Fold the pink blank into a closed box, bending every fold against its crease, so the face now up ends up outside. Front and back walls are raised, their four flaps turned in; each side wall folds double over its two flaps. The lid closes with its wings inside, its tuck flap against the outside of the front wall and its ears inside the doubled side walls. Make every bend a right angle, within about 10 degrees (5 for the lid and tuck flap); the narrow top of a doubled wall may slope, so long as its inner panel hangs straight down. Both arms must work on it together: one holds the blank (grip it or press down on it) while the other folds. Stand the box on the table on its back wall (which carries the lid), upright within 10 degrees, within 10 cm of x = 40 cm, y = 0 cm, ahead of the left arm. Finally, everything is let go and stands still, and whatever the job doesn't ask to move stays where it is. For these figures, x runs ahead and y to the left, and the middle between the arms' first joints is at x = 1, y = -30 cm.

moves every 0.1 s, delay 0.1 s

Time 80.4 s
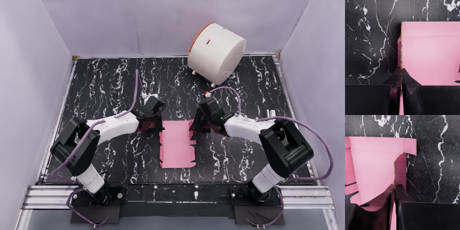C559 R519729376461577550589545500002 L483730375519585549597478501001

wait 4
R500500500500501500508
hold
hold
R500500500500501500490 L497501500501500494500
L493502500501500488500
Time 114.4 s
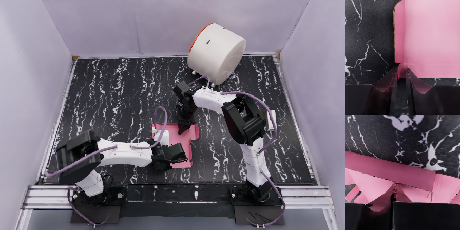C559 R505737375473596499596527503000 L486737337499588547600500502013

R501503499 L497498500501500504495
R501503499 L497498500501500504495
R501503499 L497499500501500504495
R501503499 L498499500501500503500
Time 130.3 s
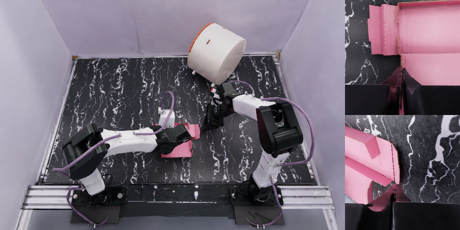C559 R530729376445583511584555502000 L486728361490574567599513500002

R500498501
hold
R501502499
R501502499
R501502500
R501502499
R500502499
R500502499
R500502499
R500502499
R495501488503502495500 L500500499502500499500
R489500476507505491500 L500500498505500500500
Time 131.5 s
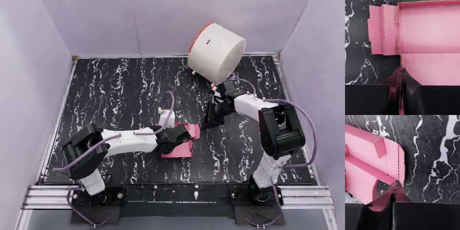C559 R530728376444582513583556504000 L486728361490574567599513500002

R485499465510507487500 L500500498507500500500
R480492464514508486500 L497501496508500501500
R485492483515509488500 L494503497507499502500
R492499496513511490500 L492502498505499502500
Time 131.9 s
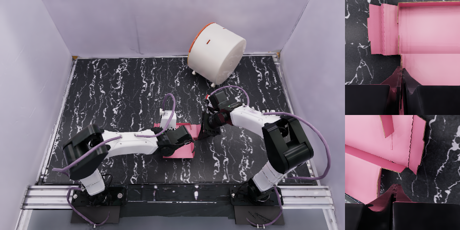C559 R525728363454587518589546508000 L488728360492571570599511500002

R498507503510511491500 L492501500503498501500
R500510503509511492500 L492501500503499501500
R499510504508508495500 L491502499
R496509505507506498500 L491502499502499502500
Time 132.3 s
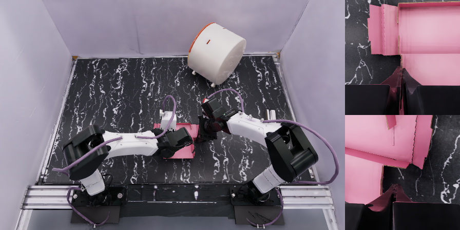C559 R524730361463589525593537506000 L488728360492569572599511500002

R497510509506506499500 L493500499
R496512509506505500500 L497497500
R497511510504504500500 L498497499
R498510509503503499500 L499497499
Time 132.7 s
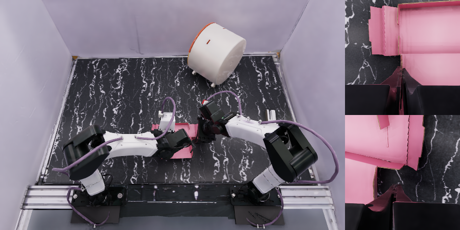C559 R523732361464588530593536505000 L486729360490568572599513501002

R498507509503503499500 L500497499
R498504510503503500500 L500498499
R497502512503503500500
R498502513503503500500
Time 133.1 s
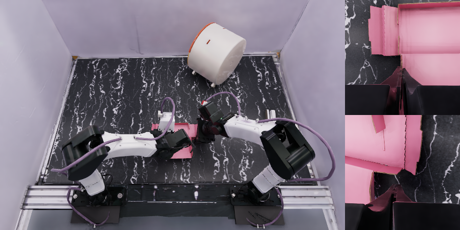C559 R523734362464589529593536505000 L486728360491568573599512501002

R498501514503502500500
R497498517504502500500
R496496519504502501500
R495496520504502501500
